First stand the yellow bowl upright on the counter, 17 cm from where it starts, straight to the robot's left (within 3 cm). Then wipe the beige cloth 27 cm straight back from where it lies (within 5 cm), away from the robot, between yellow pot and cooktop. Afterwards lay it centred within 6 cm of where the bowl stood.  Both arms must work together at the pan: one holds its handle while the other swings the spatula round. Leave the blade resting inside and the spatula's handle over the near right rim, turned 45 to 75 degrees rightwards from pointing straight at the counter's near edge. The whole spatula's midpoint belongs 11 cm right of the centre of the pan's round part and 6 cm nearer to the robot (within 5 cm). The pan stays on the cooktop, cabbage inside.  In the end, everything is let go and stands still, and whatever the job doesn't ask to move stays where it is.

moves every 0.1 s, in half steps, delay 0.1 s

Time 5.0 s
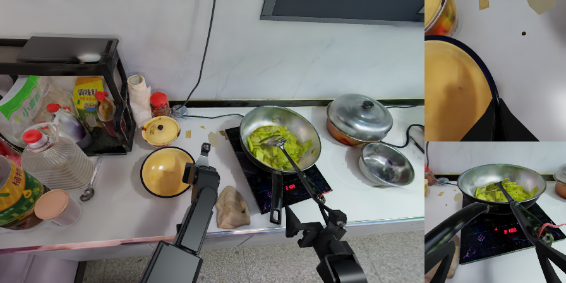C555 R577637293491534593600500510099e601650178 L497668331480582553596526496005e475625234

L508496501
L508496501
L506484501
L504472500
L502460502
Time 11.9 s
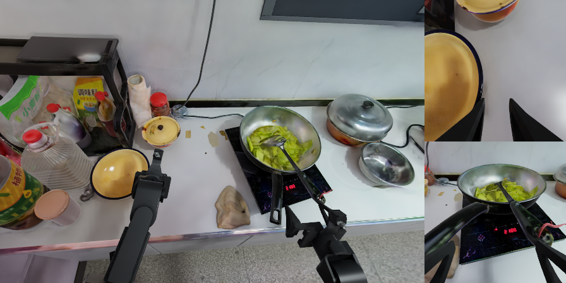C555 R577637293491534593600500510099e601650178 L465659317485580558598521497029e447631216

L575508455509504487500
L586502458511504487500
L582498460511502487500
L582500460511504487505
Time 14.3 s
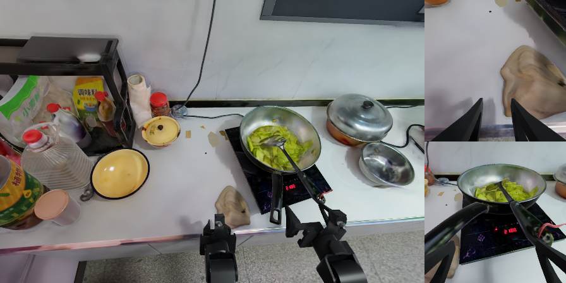C555 R577637293491534593600500510099e601650178 L517672288496560580600499506034e477650188

L519512492
L504506498
L498506500
L498506500
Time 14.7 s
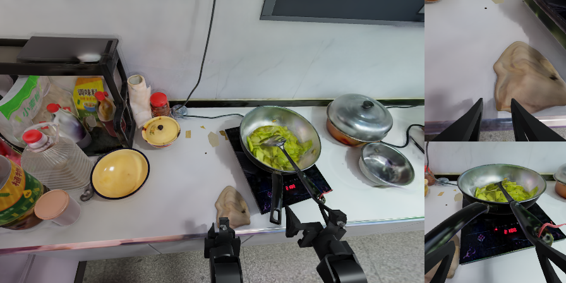C555 R577637293491534593600500510099e601650178 L520674286497560580600499504034e477650188

L500504500
hold
hold
hold
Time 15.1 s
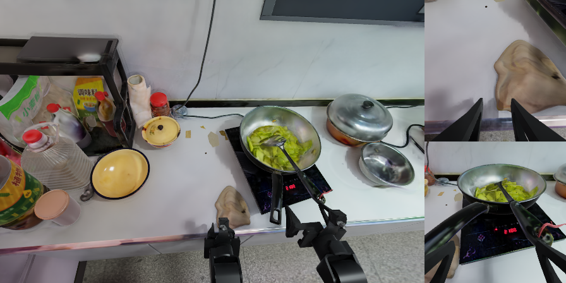C555 R577637293491534593600500510099e601650178 L520674286497560580600500505034e477650188

hold
L502508504
L501516506500498500500
L503530506
L505536509
L506534505e504496516
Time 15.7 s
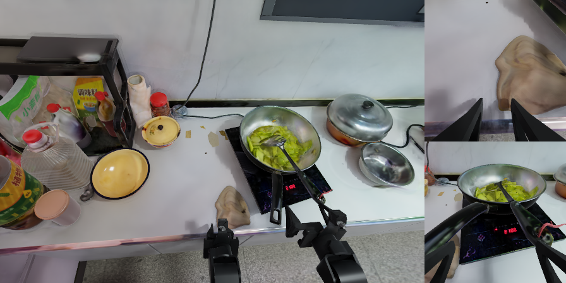C555 R577637293491534593600500510099e601650178 L519680287495560580600501505034e477650189

L510526503e502496516
L512522501
L509524495
L505524492494498501466
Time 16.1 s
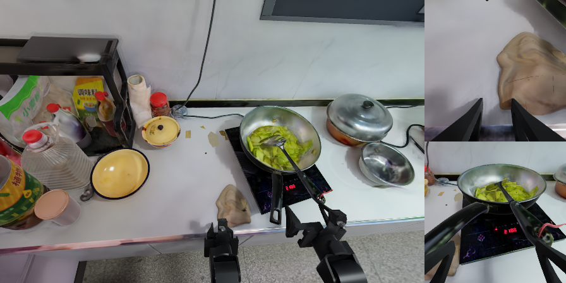C555 R577637293491534593600500510099e601650178 L520681288495558582600499506034e477650190

L503524492494498501466
L499524492494498501480e498498504
L499520492494500501488e496498504
L497522492494502501488
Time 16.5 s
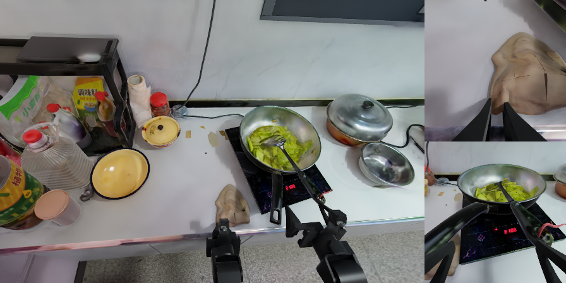C555 R577637293491534593600500510099e601650178 L522681288495558581600498507013e478650191

L495520491494502503488
L495510491494500503490
L495500491
L495488491
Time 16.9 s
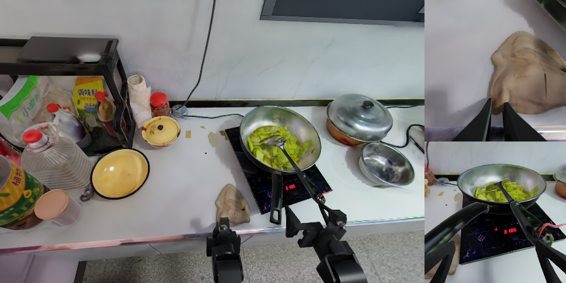C555 R577637293491534593600500510099e601650178 L522681288495560580600499507013e477649192

L497480494
L496482498
L496486500e487498505
L498490500e488498503
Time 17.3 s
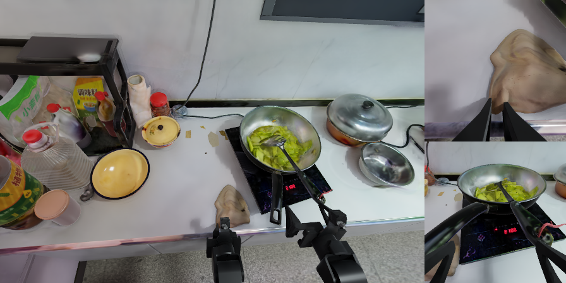C555 R577637293491534593600500510099e601650178 L521681287495562579600500507013e477649192

L498490502
L500488504
L500488504
L500490504
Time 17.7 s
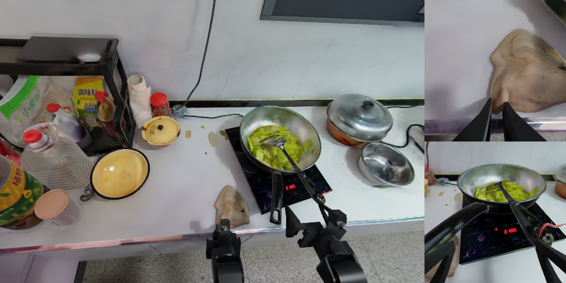C555 R577637293491534593600500510099e601650178 L521680286495561579600500506012e476649192

L500492504
L500494504
L500496502
hold
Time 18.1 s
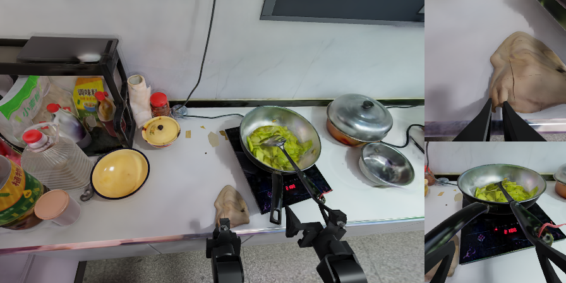C555 R577637293491534593600500510099e601650178 L521679287495561579600500506012e476649193

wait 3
L497500514
L493500529
L485500555500500500490
L477506572
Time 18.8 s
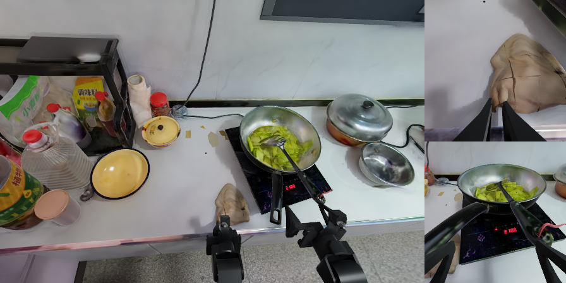C555 R577637293491534593600500510099e601650178 L521678292497560580600499505012e475648196

L478510560498500502490
L482512559e495478554
L484516561
L480512560
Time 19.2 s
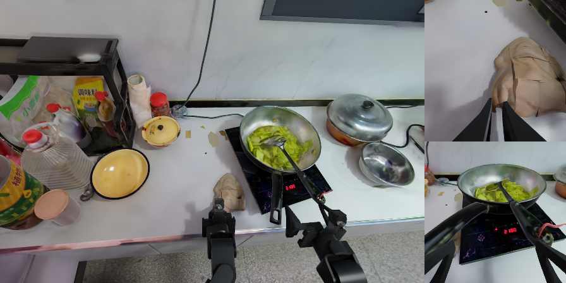C555 R577637293491534593600500510099e601650178 L517678306497559581600499504012e474644207

L480512560498500504490
L484518563
L483518557
L488510561498500500490
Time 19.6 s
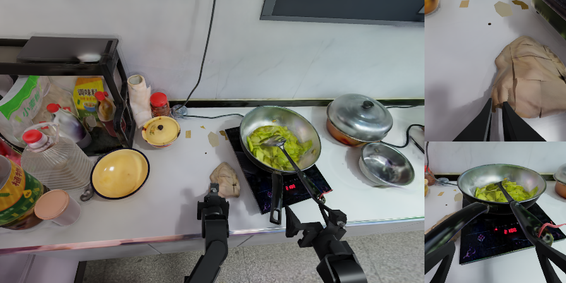C555 R577637293491534593600500510099e601650178 L511678317496559581600501504012e474639216

L500512562
L497514552
L494510558
L498516560496502498490e522446566
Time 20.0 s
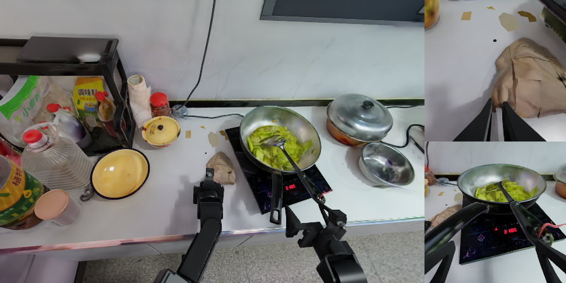C555 R577637293491534593600500510099e601650178 L510678329498558582600500502012e475632226

L499518548e521450558
L491512547497500506490
L500520542
L510516539494500499490
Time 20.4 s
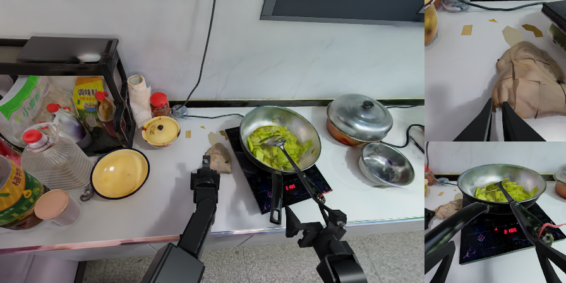C555 R577637293491534593600500510099e601650178 L507678341499556583600500501012e478622237

L509500537
L510492525496502500490
L515488513498502500490
L523486508500504500490
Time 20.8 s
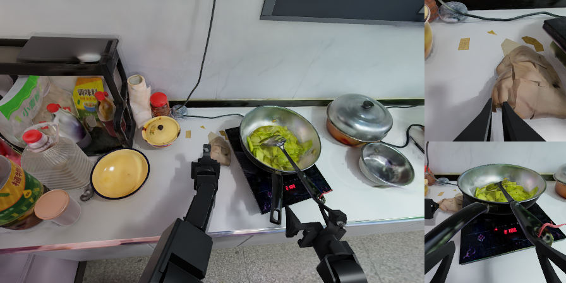C555 R577637293491534593600500510099e601650178 L507673349500555583600500500011e483611245

L529480511500506498490
L535466517502510498490
L536460520504510498490
L531472513504508500490
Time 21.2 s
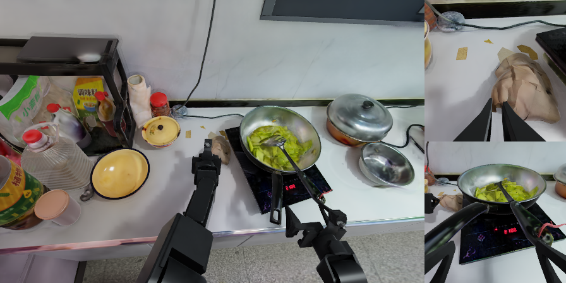C555 R577637293491534593600500510099e601650178 L509669352503554584600500497011e483609247

L529478509502506500490
L526490502
L526496498
L526502497
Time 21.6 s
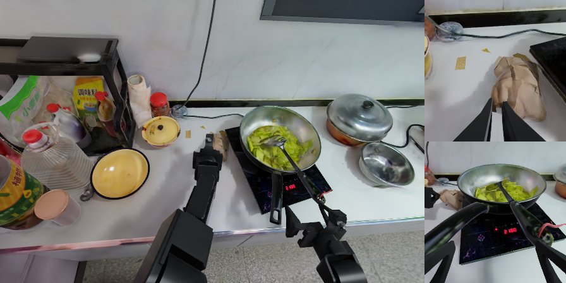C555 R577637293491534593600500510099e601650178 L510665354504553585600500496011e483607248

L524502496
L522504496
L520504496
L516502496
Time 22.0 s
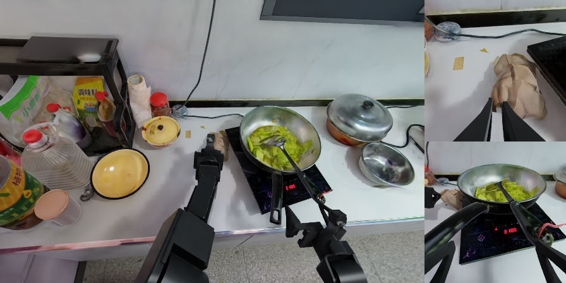C555 R577637293491534593600500510099e601650178 L512666353505553585600500495011e484606248

L508500497
hold
L502502498
L498504498
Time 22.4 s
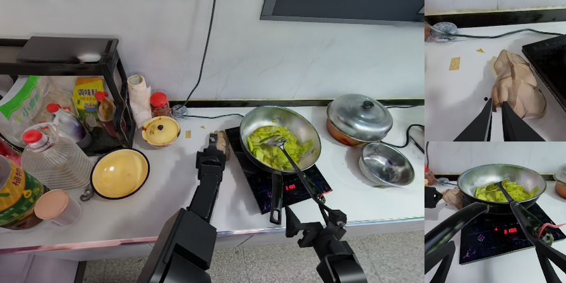C555 R577637293491534593600500510099e601650178 L513665353505553584600499494011e485606248

L498504498
L498504498
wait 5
L500504498
L500504498
L500504498
L487510487
L474514475
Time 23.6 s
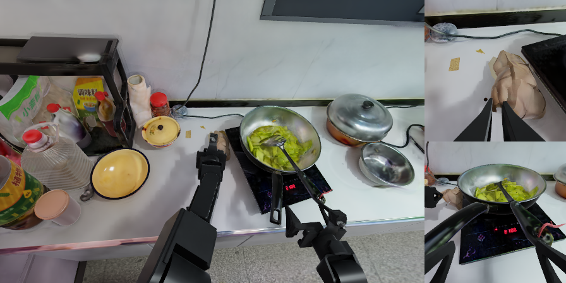C555 R577637293491534593600500510099e601650178 L514665353506554584600500494011e482609246

L458520460
L434522454
L444510458
L453502461
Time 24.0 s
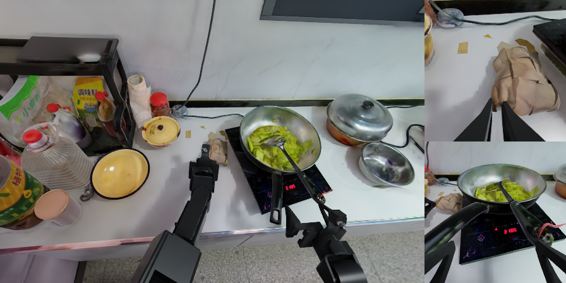C555 R577637293491534593600500510099e601650178 L503672342505555584600499494011e471622236

L457498462504500498490
L448502459
L440510456500496500490
L436512454498494502490
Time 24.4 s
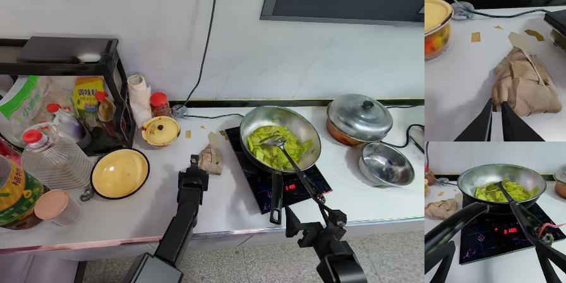C555 R577637293491534593600500510099e601650178 L496674334505555584600499495011e463629227

L440508458500494500490
L438506460500494500490
L434508457496492500490
L434508459496492500490
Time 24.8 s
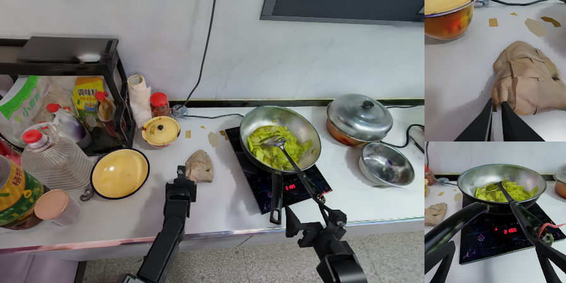C555 R577637293491534593600500510099e601650178 L485677326501557582600500498011e455633218

L439508462498492500490
L447506467498494498490
L456506472498494498490
L460504478498494498490
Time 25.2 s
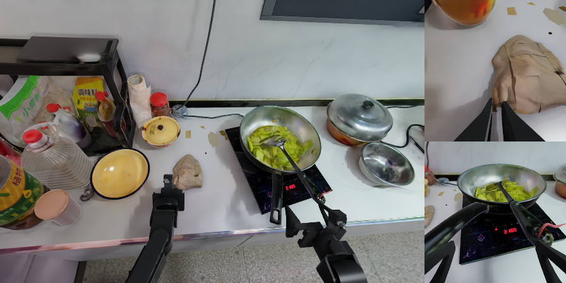C555 R577637293491534593600500510099e601650178 L476679319498558581600500502011e449635211

L467502483
L473502487
L475504490498496500490
L479504492
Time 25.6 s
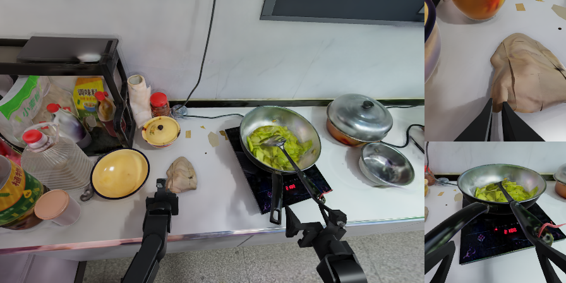C555 R577637293491534593600500510099e601650178 L472680316497559581600500503011e446636208

L479504490
L475504488498496498490
L473504487496496498490
L477504490
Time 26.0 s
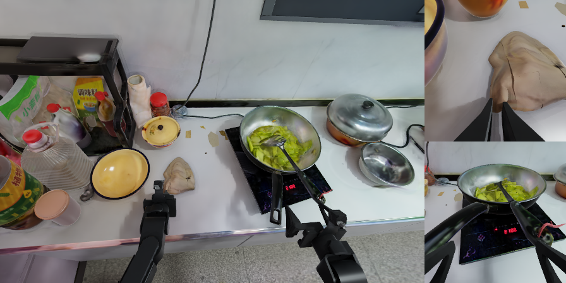C555 R577637293491534593600500510099e601650178 L471680314497559580600500504011e445636206

L482502496
L484502496
L488502497
L488502499
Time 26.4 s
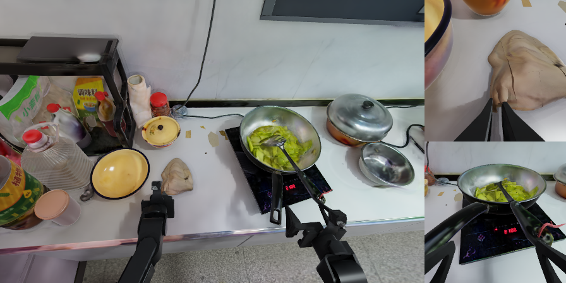C555 R577637293491534593600500510099e601650178 L470680314497560580600500505011e444636206

L488502499
L488502499
L488502499
L492502499
L496502500
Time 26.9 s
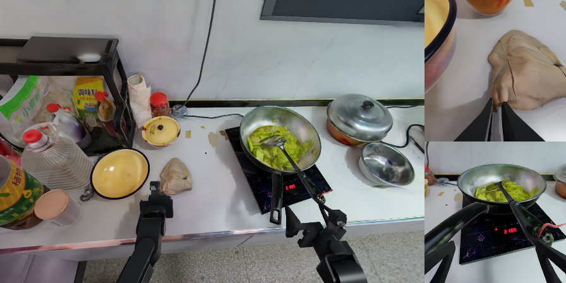C555 R577637293491534593600500510099e601650178 L468680314496560580600500505011e443636206

hold
hold
L500502500500498500514
L500500500500498500512
L502500498500500500510
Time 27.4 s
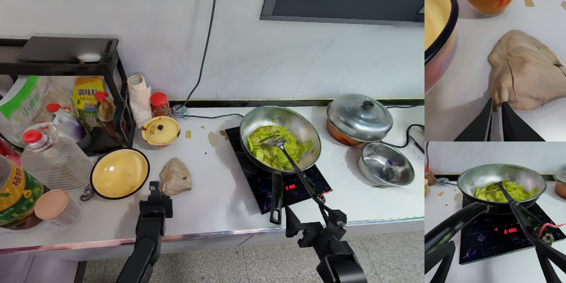C555 R577637293491534593600500510099e601650178 L468680314496560580600499506021e443636206

hold
hold
hold
L502488500
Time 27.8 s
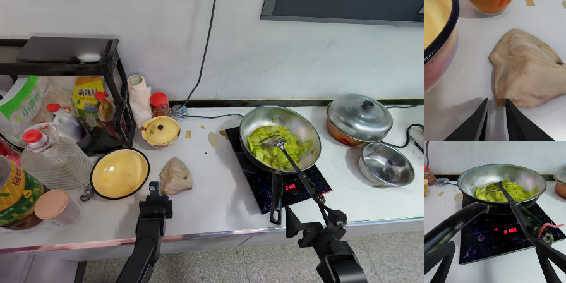C555 R577637293491534593600500510099e601650178 L468681314496560580600499506021e443636205

L502476500
L505448494
L501430488
L524428480506502503500
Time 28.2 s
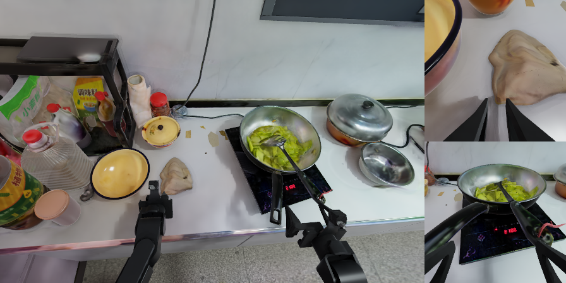C555 R577637293491534593600500510099e601650178 L468675312496562578600499506021e442636204

L546440476506502503500
L554462483504504498500
L558468479504506498500
L565462474
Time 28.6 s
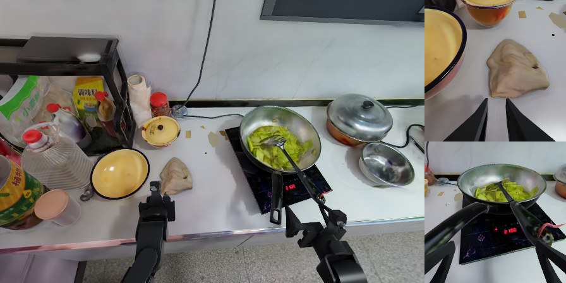C555 R577637293491534593600500510099e601650178 L471667307493561579600502508021e441636202

L587454468504506496500
L574464481505506494500
L568464482504506496500
L561462476
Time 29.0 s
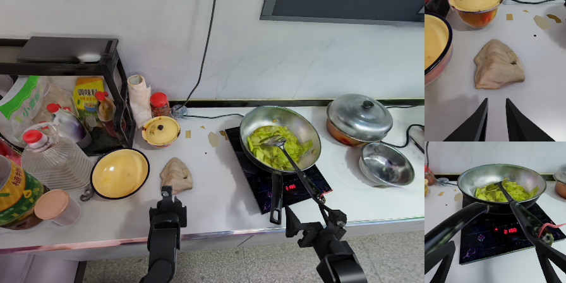C555 R577637293491534593600500510099e601650178 L481662302493561579600502508021e445638201

L581454468502504496500
L570466479503506494500e536516497
L566464480505506494500e536516499
L557464473
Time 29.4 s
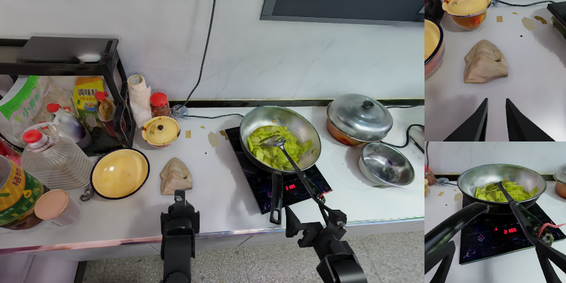C555 R577637293491534593600500510099e601650178 L490657297493561579600502507021e449640201

L573452469
L566462480504506496500
R500492498 L564464480504504496500
R500486498 L559464473
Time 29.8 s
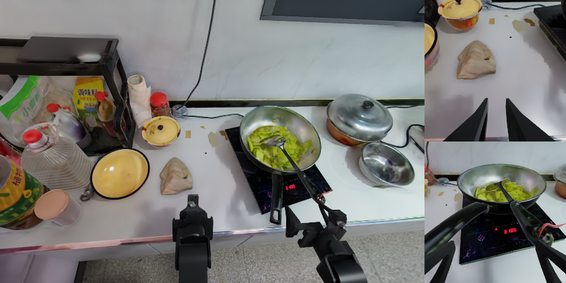C555 R577637293491535593600500510099e601650178 L498651293492561579600503508021e455642202

R500478498 L581454468503506494500
R500478498 L564462478505506494500
R506472503498496496493 L556464479504504496500
R513470507491494489493 L557462475
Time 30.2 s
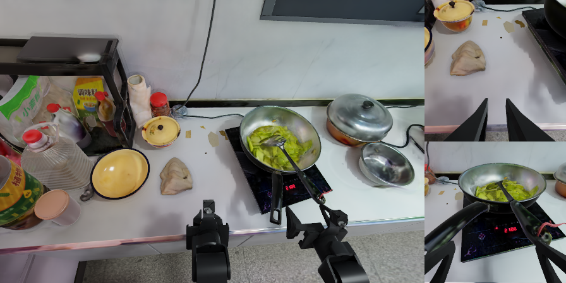C555 R577637292490539592599500511097e602650180 L507646288492561579600503508021e461643204

R523456512491494485495 L583454470500506496500
R517462512499496492500 L564462482503506494500
R515474509497494492490 L559462488503508494508e548504507
R517490508487492487490 L561460488500508498508e555502509
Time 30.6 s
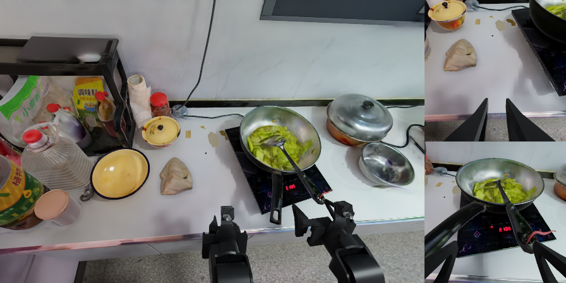C555 R579633293489547588599494515088e607648186 L517641283494562578600503505024e469644205

R527480517488492483494 L582452482498508496505
R517480516495496489500 L559464488501506494500
R515488511493496491491 L560470498498510496510
R515498507485492487491 L566470502494514499510
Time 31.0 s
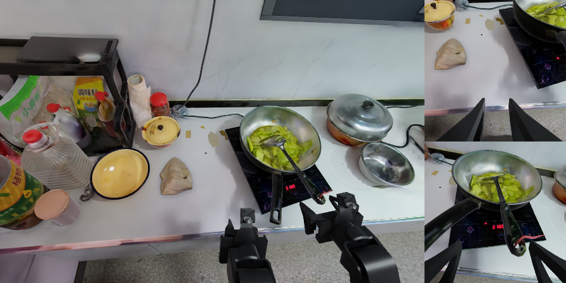C555 R583631294490556582597486521076e614645193 L529637280499567575600501500035e479644208

R522490518486490483494 L586460506494518499506
R518490518493494489500 L563462512502512500500
R515496513491496491490 L557474517498514500513e539484530
R513504507485494489490 L559488518490518503513e535480531
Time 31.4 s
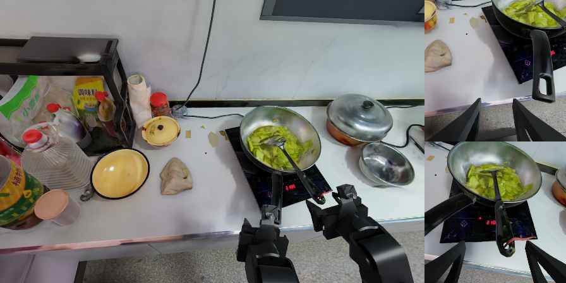C555 R586631295491562578594480526069e619642197 L539634280506569572600501491043e484642212

R513496513493496491494e528480527 L544482518494510499508e522476540
R513492513495496493500 L538472522500508498500
R507502507489494491500 L539482516498512502500
R509500509495496493500 L527490513498508504500
